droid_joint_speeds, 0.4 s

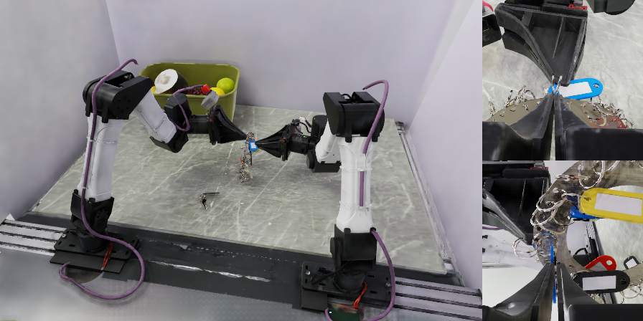R joints 12 123 49 70 -66 87, 356 -56 124, 21 98 -3, 0 -3 -100, 3. L joints -22 119 52 76 66 -8, 354 -2 149, 4 -100 8, -100 -4 -1, 2. Camera -452 -143 705, 77 14 -62, 17 -98 0

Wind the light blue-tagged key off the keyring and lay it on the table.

[0.06, 0.01, 0.04, -0.02, 0.06, 0.01, 1.00, 0.06, -0.02, -0.02, 0.02, 0.07, -0.01, 1.00]
